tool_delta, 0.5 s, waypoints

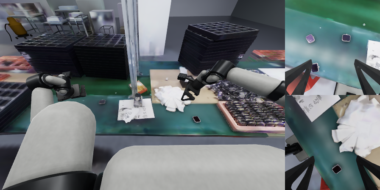R 259 445 436, -32 93 18, 50 0 87, 89. L -391 427 415, -13 85 51, 96 -1 27, 89. Base. Camera 650, 0 72 70, 100 1 0

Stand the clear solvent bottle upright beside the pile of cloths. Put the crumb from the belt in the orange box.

R500500500500500500500 L500500500 B525502500
